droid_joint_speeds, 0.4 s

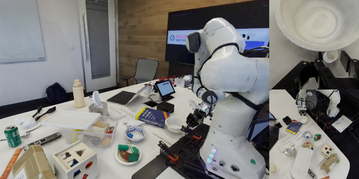R joints -42 57 -18 -112 76 128 13, 320 -366 27, 43 41 -81, 69 -72 0, 38. Camera -97 557 635, 69 -65 -33, -68 -74 3

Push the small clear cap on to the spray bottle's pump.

[0.00, 0.00, 0.00, 0.01, 0.00, 0.00, 0.00, 0.61]
